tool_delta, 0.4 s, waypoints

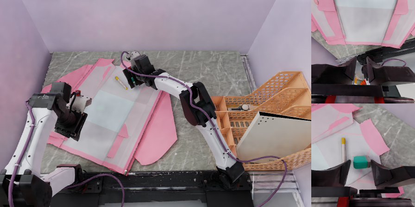R -91 895 692, -49 61 62, 79 0 62, 70. L -302 782 323, 6 99 14, 95 -1 -32, 34. Camera 937, 2 86 52, 100 -2 0

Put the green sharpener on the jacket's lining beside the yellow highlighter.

R549500416500504500501 L500500500500500500499
